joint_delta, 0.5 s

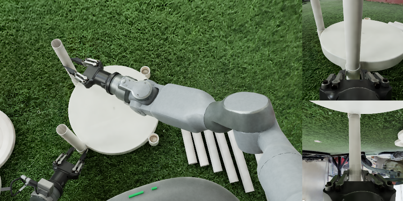R joints -14 82 -64 39 -117 -27 1, 645 138 187, 68 69 -24, -71 70 0, 28. L joints 71 -69 -18 -62 -4 -14 28, 402 176 25, 66 -53 -53, -62 -78 0, 35. Camera 119 8 1248, 30 -8 -95, -26 -96 0

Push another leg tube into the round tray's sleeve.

R481512541473467501519472 L500500500500500500500465
